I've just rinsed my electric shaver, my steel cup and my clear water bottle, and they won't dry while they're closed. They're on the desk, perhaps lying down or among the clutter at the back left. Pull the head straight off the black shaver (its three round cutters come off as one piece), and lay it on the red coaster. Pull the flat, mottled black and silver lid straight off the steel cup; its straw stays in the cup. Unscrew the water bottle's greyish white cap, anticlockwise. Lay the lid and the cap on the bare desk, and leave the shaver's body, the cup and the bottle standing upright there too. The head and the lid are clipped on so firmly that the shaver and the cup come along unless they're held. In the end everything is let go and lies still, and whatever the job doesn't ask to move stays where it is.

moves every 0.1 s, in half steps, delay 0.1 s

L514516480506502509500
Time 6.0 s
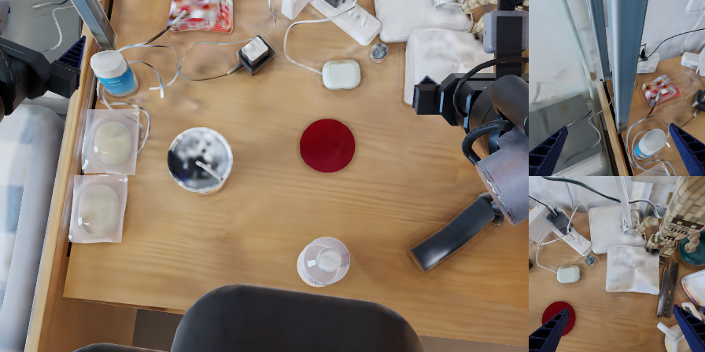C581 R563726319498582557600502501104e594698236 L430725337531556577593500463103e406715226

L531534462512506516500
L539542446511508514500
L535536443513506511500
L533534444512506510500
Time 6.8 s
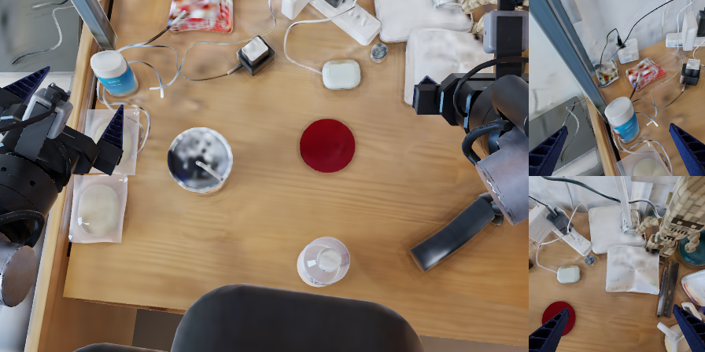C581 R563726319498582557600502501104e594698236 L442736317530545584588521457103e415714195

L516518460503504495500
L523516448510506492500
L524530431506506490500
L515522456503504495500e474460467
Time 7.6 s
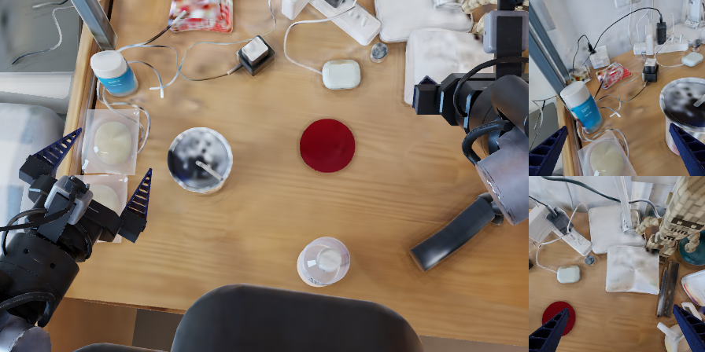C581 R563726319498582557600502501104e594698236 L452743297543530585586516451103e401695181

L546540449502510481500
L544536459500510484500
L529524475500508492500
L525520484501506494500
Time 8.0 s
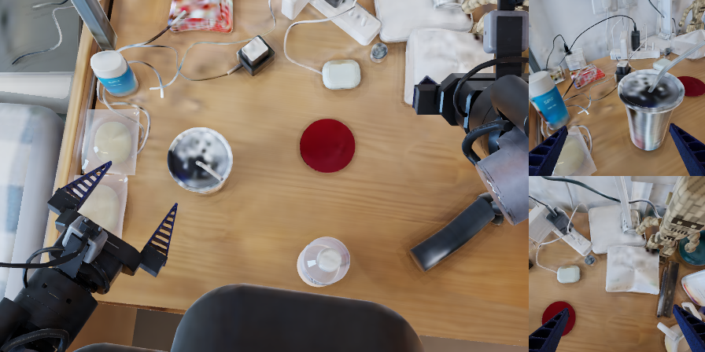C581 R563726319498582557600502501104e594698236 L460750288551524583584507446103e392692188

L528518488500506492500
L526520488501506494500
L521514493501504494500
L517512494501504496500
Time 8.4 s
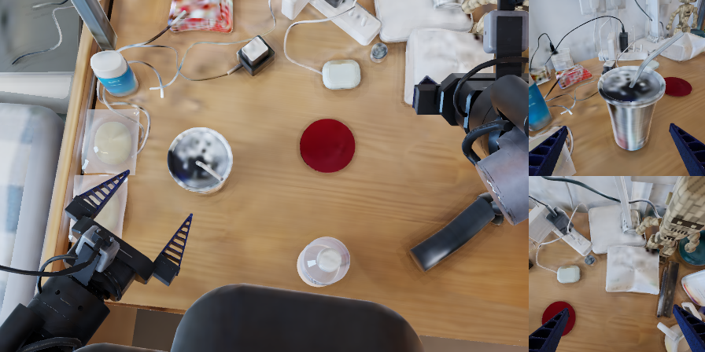C581 R563726319498582557600502501104e594698236 L465753286555521581582503444103e391694191

L513510495502504498500
L511510495499502496500
L509508496
L509506496502502498500
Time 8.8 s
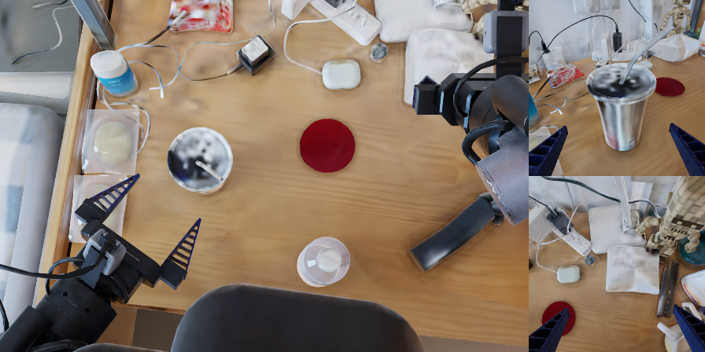C581 R563726319498582557600502501104e594698236 L467755285557519580581501442103e391696194

L511506495e497506515
L509506496500502498500
L506504499
hold
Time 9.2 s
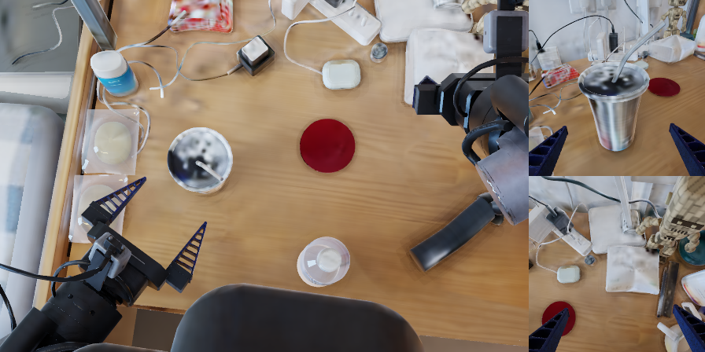C581 R563726319498582557600502501104e594698236 L469756285558518579581500441103e391697196

hold
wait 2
R492502500500496500500e498500500
R471510500498484500500e495502503
R442520498496470501500e490504508
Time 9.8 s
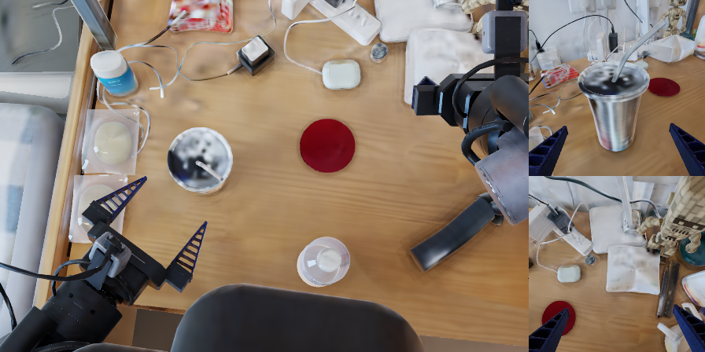C581 R561726319496582557600502505104e593699237 L469756285558518579581500441103e391697196

R417526496496458499500e484506512
R397530490498446500500e481508515
R382532483498438502500e479508515
R372532475498434502500e476508520
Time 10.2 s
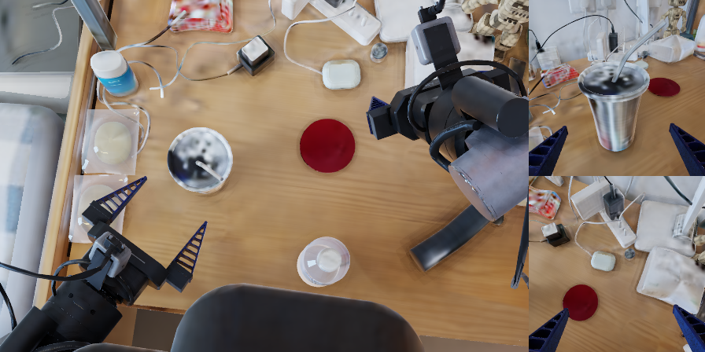C581 R540733316474583549590502544104e590700239 L469756285558518579581500441103e391697196

R364528469501432506500e472508521
R364524460504432507500e473508518
R371522453506434509500e473508516
R380516449508438510500e475508516
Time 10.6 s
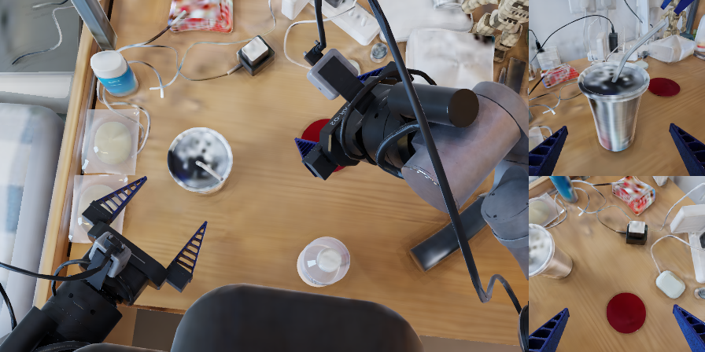C581 R514738310451581533561504579104e585702242 L469756285558518579581500441103e391697196

R394512448508446510500e476506513
R409508451508454510500e476504513
R425506457506462509500e480504513
R446502469504472507500e484502512
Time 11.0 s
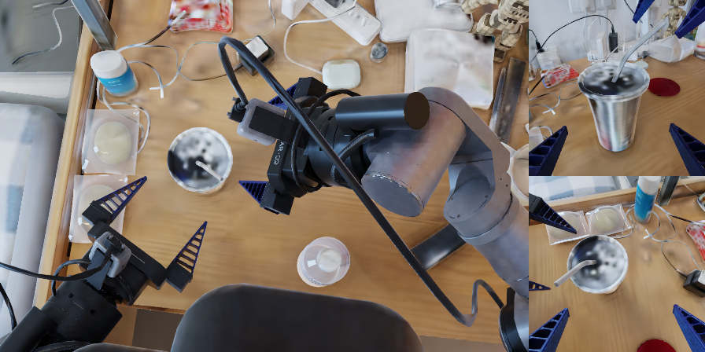C581 R491740298435574514522501597104e580703245 L469756285558518579581500441103e391697196

R469500482503484505500e491500506
R489500494e497500503
hold
hold
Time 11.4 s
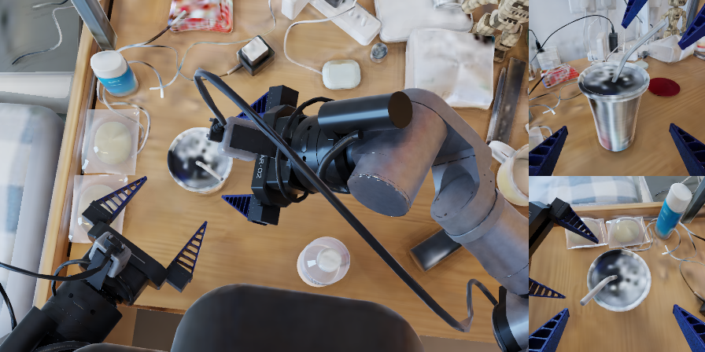C581 R487740296432573511516500599104e579703246 L469756285558518579581500441103e391697197

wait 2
R492508500500502500500 L506504509
R486518501500504500500 L510510518
R484522500500506500500 L513512522
R489516498 L509510514
R489514498 L509508514
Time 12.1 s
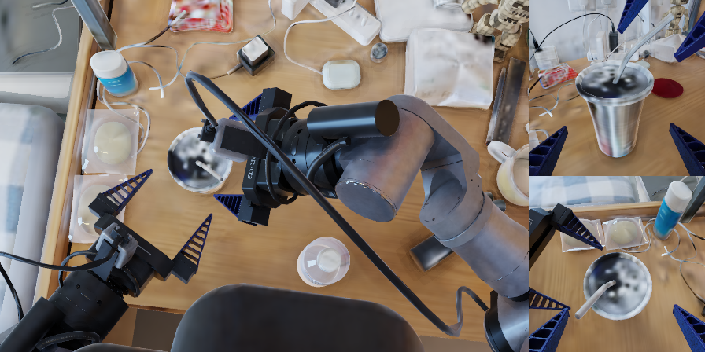C581 R485743296432573513518499598104e577705245 L471758288558518579581500441103e392700198

R488518501 L512510518
R488520501498502498500 L515508519
R488518501 L512508518
R488514503500504500500 L510506516
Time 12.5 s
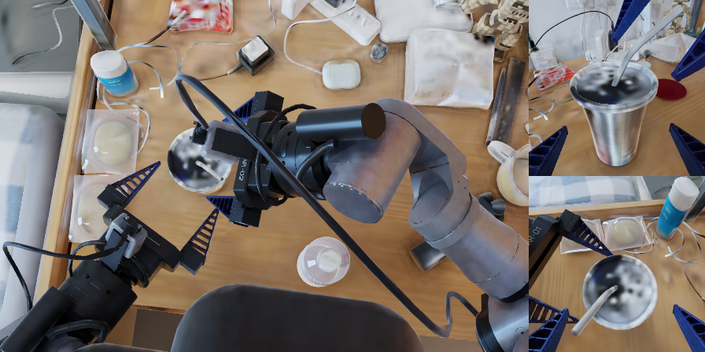C581 R482746296433573513519500598104e575706245 L474760291558518579581500441103e395703200

R490512502 L507506515
R493510497 L505504511
R494510499 L505502511
R494510501 L507502511
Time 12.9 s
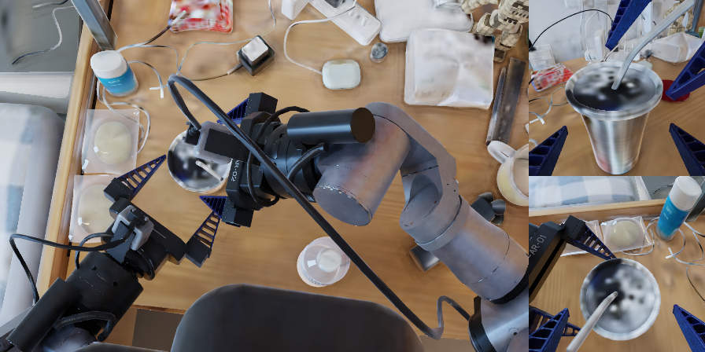C581 R480748297433573514521500598104e573707245 L475761294558518579581500441103e396705202

R494510501 L507502513
R494508501 L505504511
R494508499 L504502509
R496508501 L504502507
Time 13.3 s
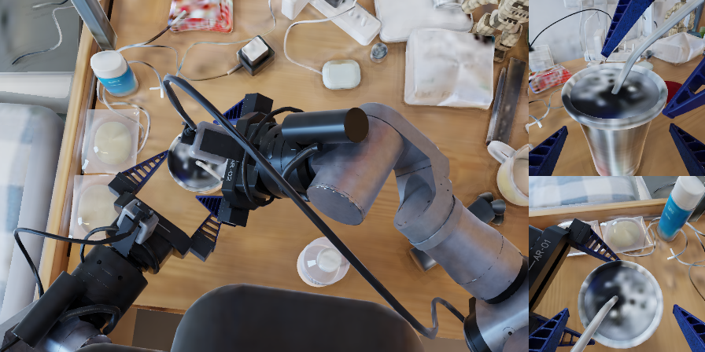C581 R479750297433573514521500598104e572708245 L476761295558518579581500441103e397706202

R496508501 L504502509
R496506501 L504502509
R494506501 L504502509
R494508501 L504502509
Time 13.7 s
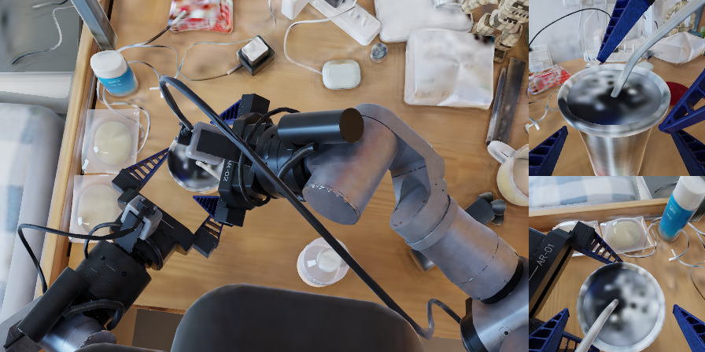C581 R478751297433573514521500598104e571708245 L478762297558518579581500441103e398707203

R496506501 L504502509
R496506501 L504502507
R494506501 L504502507
R494506501 L504502509
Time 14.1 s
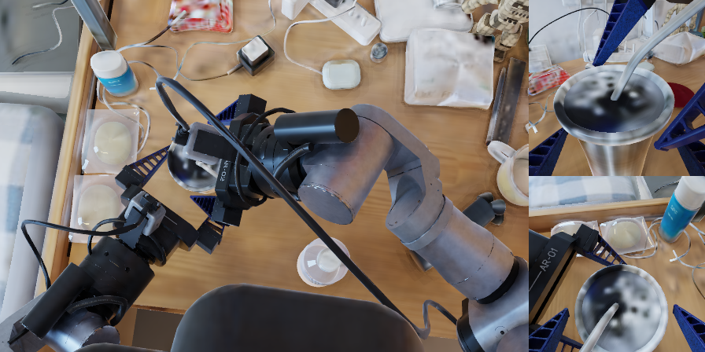C581 R476752297433573514521500598104e570708245 L479763298558518579581500441103e399708204

R497504503 L502502508
R500502502 L499500504
hold
hold
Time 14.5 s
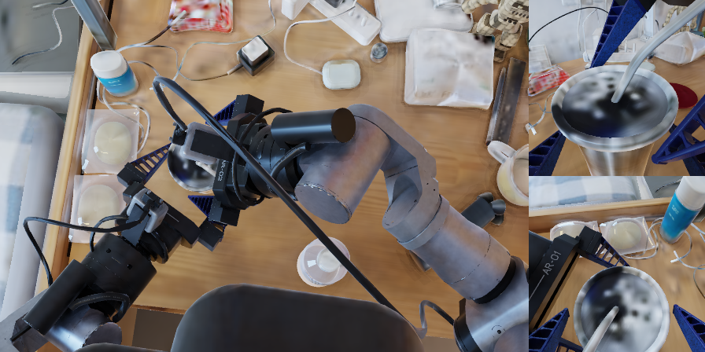C581 R476753297433573514521500598104e569708245 L479763299558518579581500441103e400709205

hold
L500498502502500500460
L500498500500500500460
L502500500500502500460
L500500500500500500460
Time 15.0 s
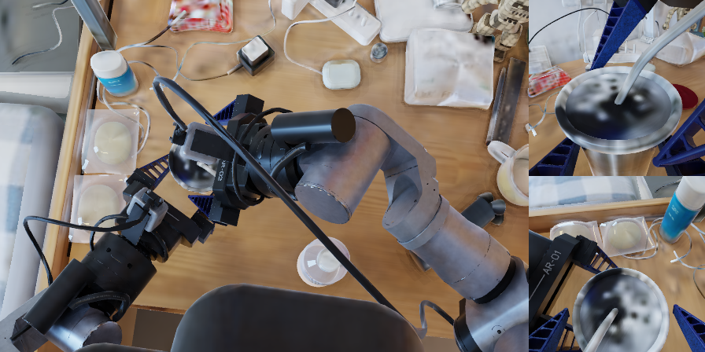C581 R476753297433573514521500598104e569708245 L479763299558518579581500441072e400709205

L500500500500500500460
L500500500500500500460
hold
R500500500500500500460
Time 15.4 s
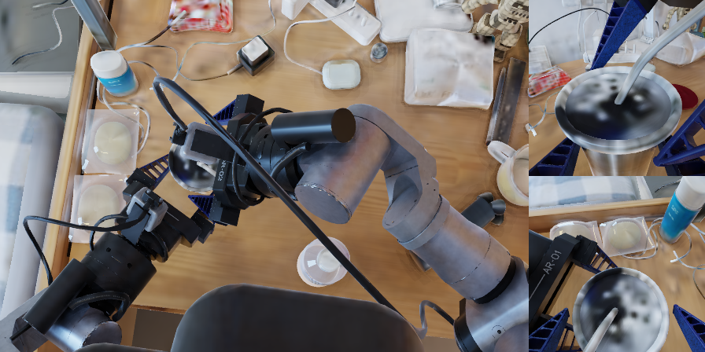C581 R476753297433573514521500598104e569708245 L479763299558518579581500441072e400709205

R500500500500500500460
R500500500500500500460
R500500500500500500460
R500488500500500500460
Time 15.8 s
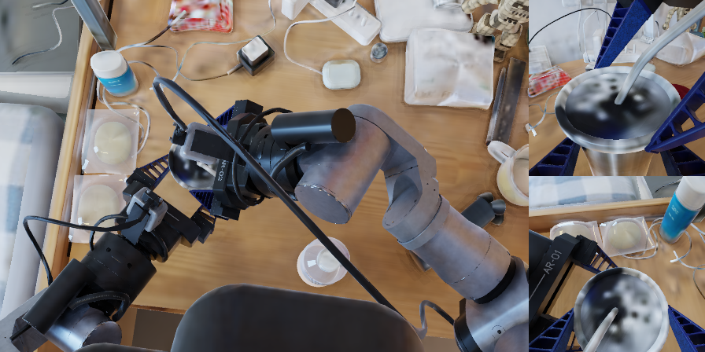C581 R476753297433573514521500598089e569708245 L479763299558518579581500441071e400709205

R500476500500500500460
R498468502
R496462501 L496504499
R494458501 L493510497
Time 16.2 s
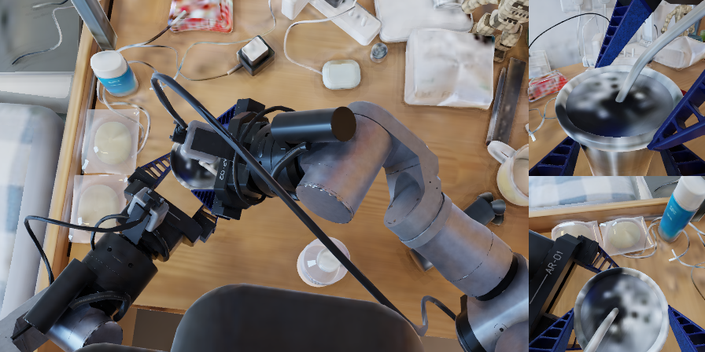C581 R476748297433573514521500598089e570707246 L479762299559517579580500440072e400709205

R497464503 L496504499
R500470502
R500472500
R500472500
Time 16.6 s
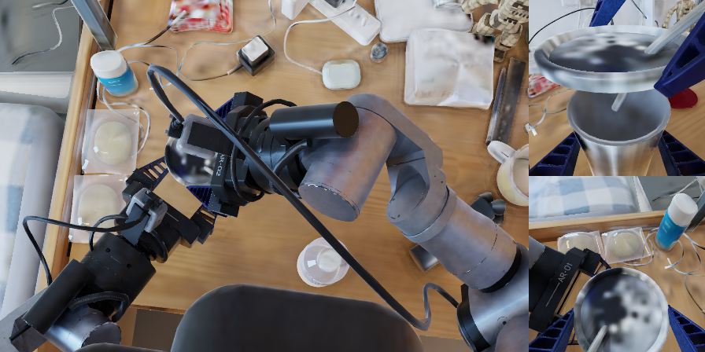C581 R476742297433573514521500598089e570705249 L479763299558518579580500441071e400709205

R498470500
R498468502
R500468500
R500468500
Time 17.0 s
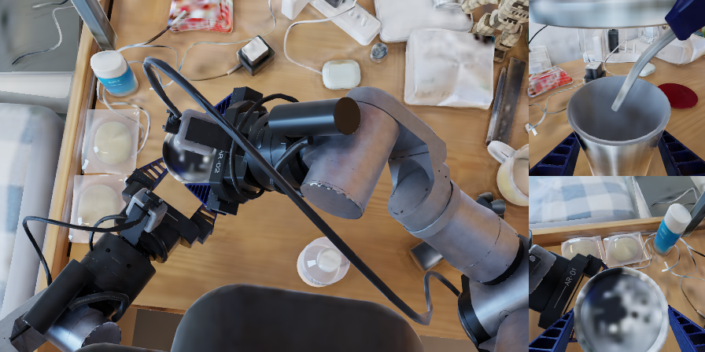C581 R476736297433573514521500598089e570704251 L479763299558518579580500441071e400709205

R498468500
R498468502
R500478500
R500490500
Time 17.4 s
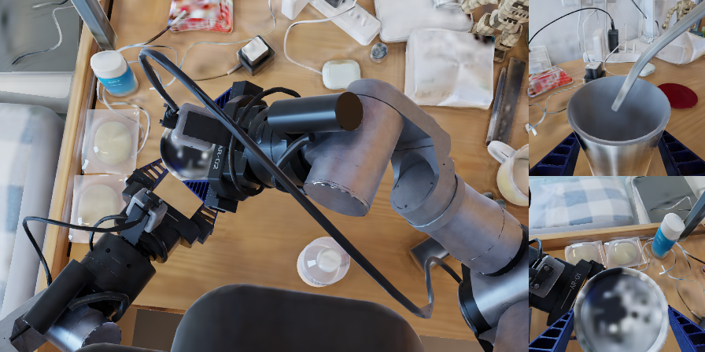C581 R476731297433573514521500598089e569702253 L479763299558518579580500441071e400709205

hold
hold
hold
L500500502500500500532
L500498502500500500532
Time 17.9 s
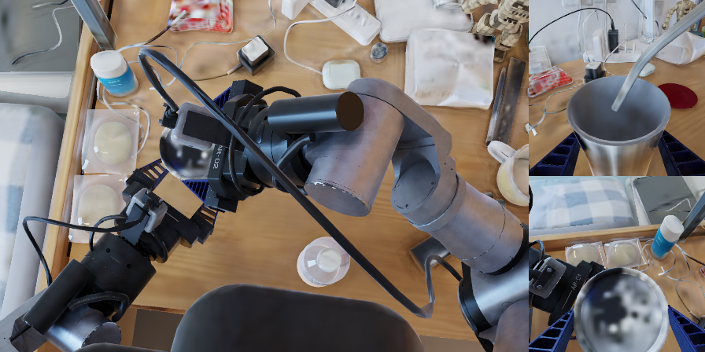C581 R476730297433573514521500598089e569702253 L479762299558518579580500441074e400709205

L500498500500500500526
L500502500500500500507
hold
hold
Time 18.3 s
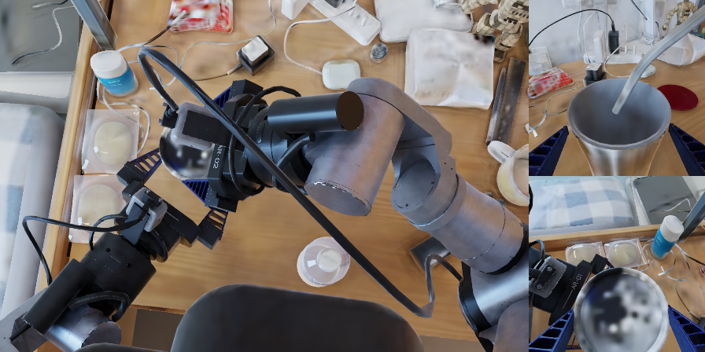C581 R476730297433573514521500598089e569702253 L479762299558518579581500441102e400709205

hold
L477490472e478478484
L441468421e442434460
L436466408e439422456
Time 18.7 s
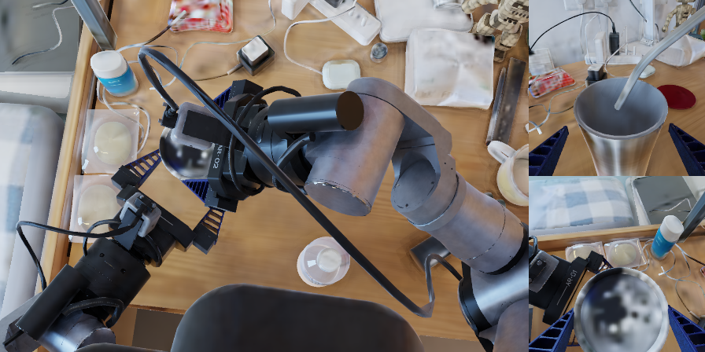C581 R476730297433573514521500598089e569701253 L475760295558517580581500441102e397706203

L472482449e471458478
L495494489
hold
hold
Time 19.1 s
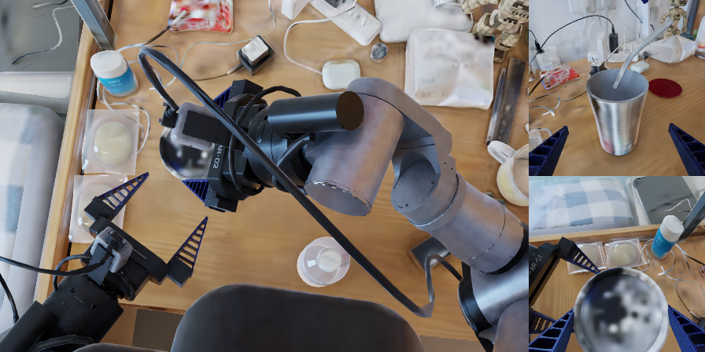C581 R476730297433573514521500598089e570702253 L469757286558518579581500441102e390698198

hold
R503504505500506500490e501504496
R515514521498518502490e504514483
R531530538495532507490e510528463
R555544553494548510490e514540444
R581560562494560510490e516544427
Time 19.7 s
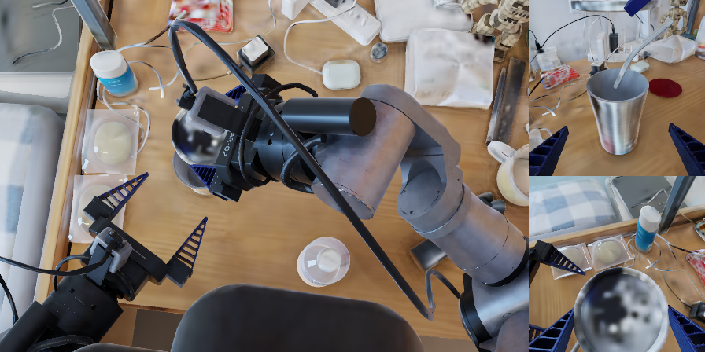C581 R481735304435571525538502592089e571705248 L469757286558518579581500441102e390697198

R605572559492566508490e518546414
R632584549491570506490e516542404
R653590534495574503490e513538395
R668594510496572499490e512530389
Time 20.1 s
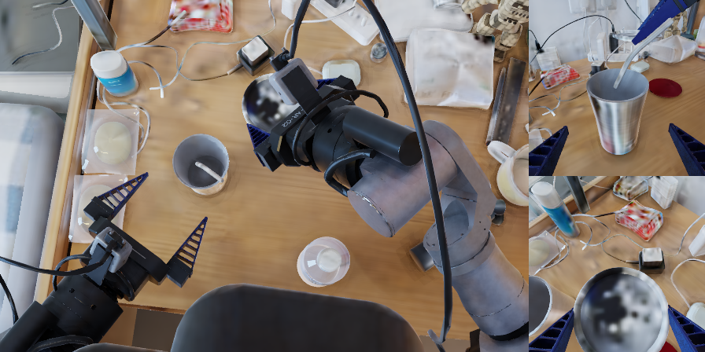C581 R511752318455570555583509555089e574714227 L469757286558518579581500441102e390697198

R673590486497566495490e508520390
R669580469498560492490e504512397
R652566456498552490490e500504408
R628552451498540490490e500498424
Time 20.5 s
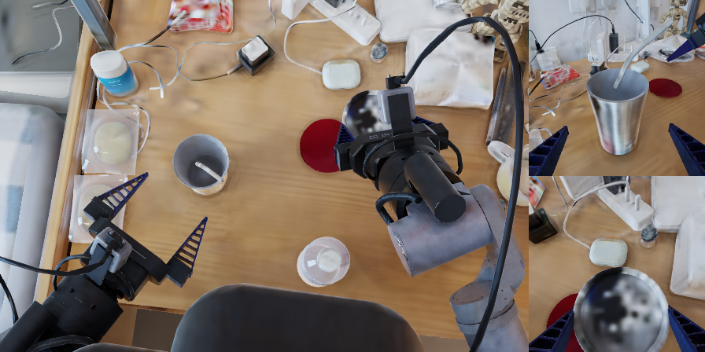C581 R546769313488573568599504513089e575718208 L469757286558518579581500441102e390697198

R593534459500528492490e499496441
R557520471501516494490e498496464
R518506488e499498486
hold
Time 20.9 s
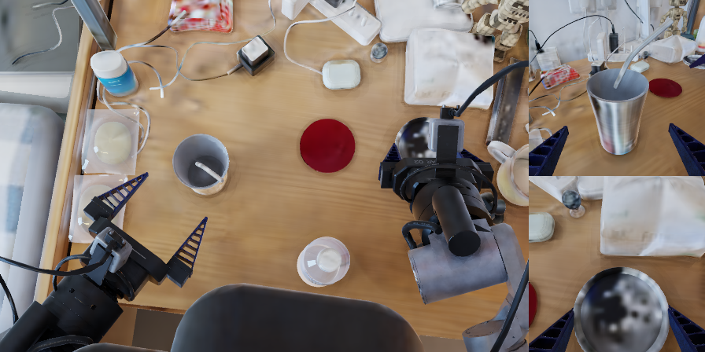C581 R559774307500573568600500500089e576717198 L469757286558518579581500441102e390697198

hold
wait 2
R498512500e509496504
R498538500e529488512
R502544500e532488515
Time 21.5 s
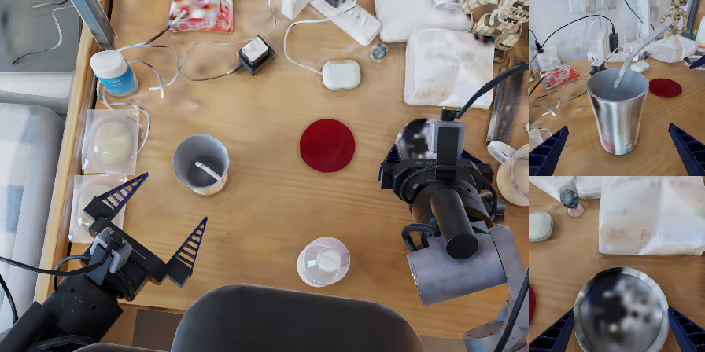C581 R559776307500572569600500499089e577717198 L469757286558518579581500441102e390697198

R502526498e516494509
R500506500
hold
hold
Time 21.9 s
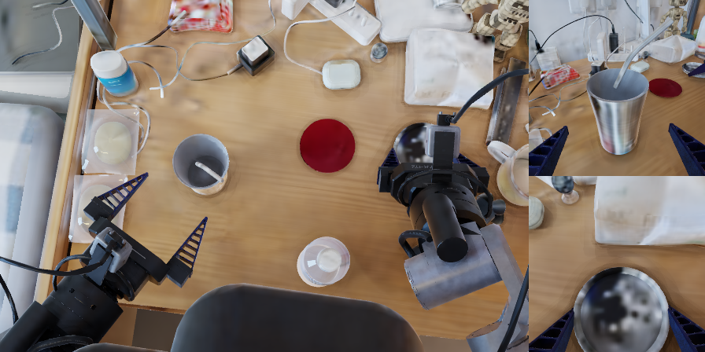C581 R559780307500573568600500500089e580715200 L469757286558518579581500441102e390697198

hold
R498498502500500500516
R498496502500500500516
R500498500500500500513
hold
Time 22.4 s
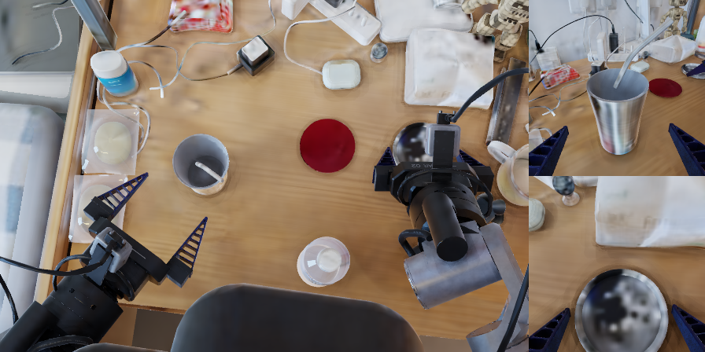C581 R559780307500573569600500500103e580715200 L469757286558518579581500441102e390697198

hold
hold
R500496500498502502500e503498503
R500486502496508509500e516492515
R501468506493514514500e533484530
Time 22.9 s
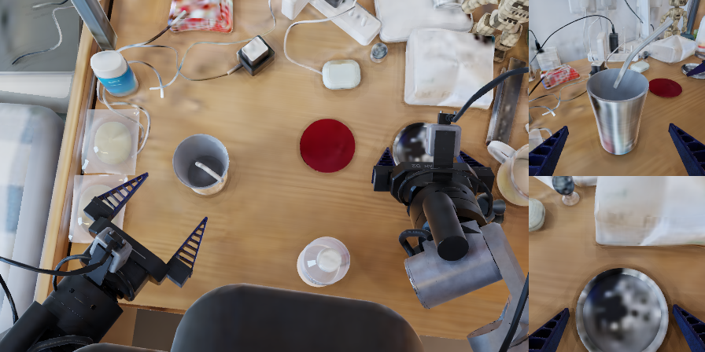C581 R559779307500574567600503496103e583714202 L469757286558518579581500441102e390697198

R499452506488516519500e546476541
R498442500484518520500e554466549
R502434491482520518500e559456554
R501430477479522515500e560446556
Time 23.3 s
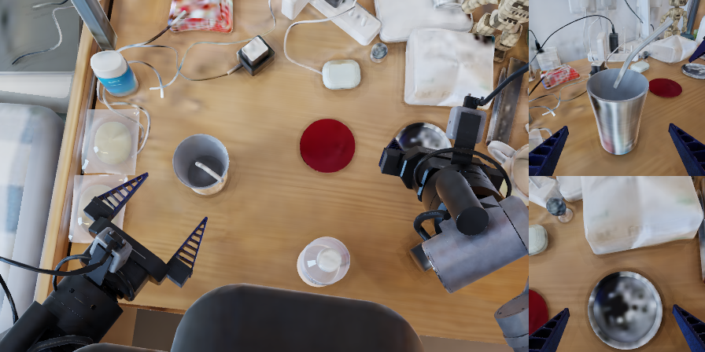C581 R559770306498581559597516482103e591709210 L469757286558518579581500441102e390697198

R509430465477522509500e555440555
R515432456476520503500e550438548
R524438452477520499500e540440542
R525446456482516494500e532446532
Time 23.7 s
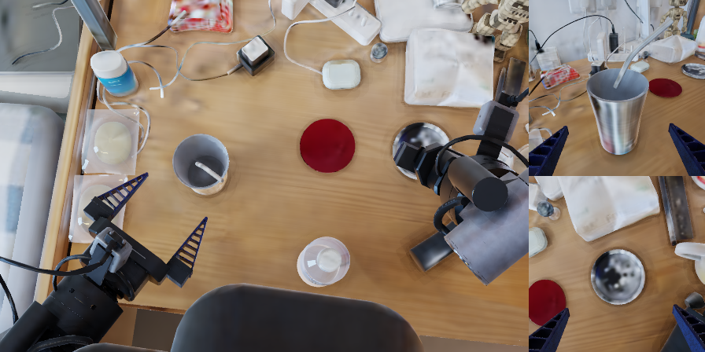C581 R563755295502591541590516460103e603696220 L469757286558518579581500441102e390697198

R523458464488512492500e524458523
R514474479493508495500e513474513
R507490492e505490505
hold
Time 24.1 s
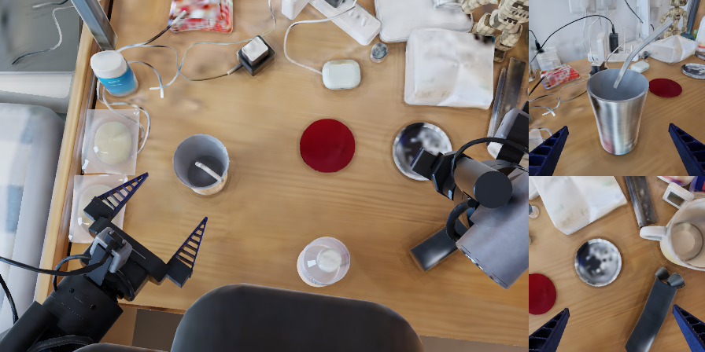C581 R566749290508593535588510453103e607689224 L469757286558518579581500441102e390697198

hold
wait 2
R506510490493506504500e502498500
R519534467478524511500e504494499
R533550446461546519500e506490499
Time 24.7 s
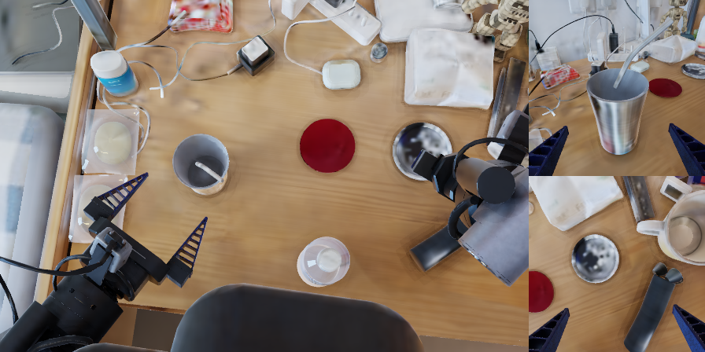C581 R567751288507595530585510449103e607689224 L469757286558518579581500441102e390697198

R533552435454556523500e506490499
R527536447459556519500e506490499
R517518467474538514500e504494499
R508506492491516504500e502496500
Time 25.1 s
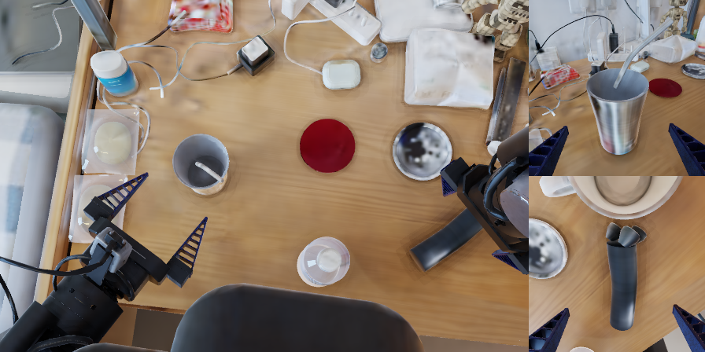C581 R572760275496600498558501419103e608687224 L469757286558518579581500441102e390697198

hold
hold
hold
hold
